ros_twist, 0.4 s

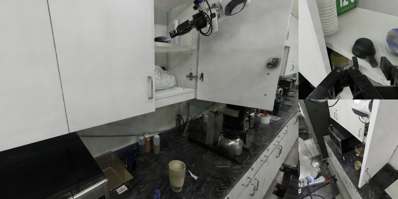R 699 -67 836, 73 58 -36, 62 -79 -2, 43. Camera 147 513 685, 77 -59 -23, -61 -79 -2

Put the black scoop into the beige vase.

twist: {linear: {x: 0.044, y: 0.031, z: -0.038}, angular: {x: 0.03, y: -0.03, z: 0.03}}
gripper: {position: 0.042}
